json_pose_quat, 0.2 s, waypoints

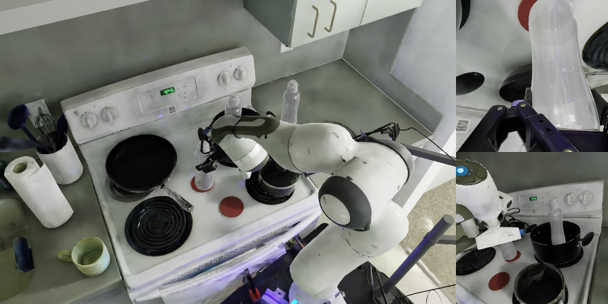R 525 55 139, 56 41 -72, -55 83 5, 67. Camera -173 477 1147, 51 -39 -76, -61 -79 0
{"arm": {"position": [0.525, 0.055, 0.139], "rotation": [0.354, -0.259, 0.889, 0.129], "gripper": 0.067}}

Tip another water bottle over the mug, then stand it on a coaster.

{"arm": {"position": [0.541, 0.063, 0.149], "rotation": [0.365, -0.285, 0.878, 0.122], "gripper": 0.028}}
